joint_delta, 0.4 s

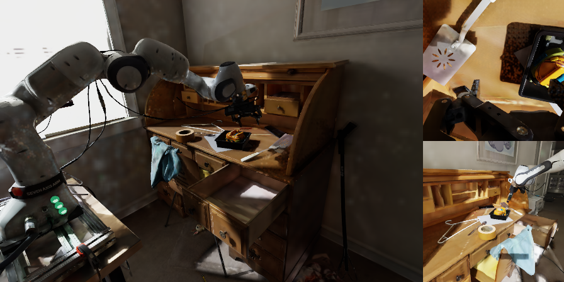R joints -26 59 12 -61 -10 144 -34, 838 -264 323, 41 -8 -91, -30 93 -21, 85. Camera -58 -791 666, 69 62 -38, 64 -76 -7

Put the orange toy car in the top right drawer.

R492469545451456470321499
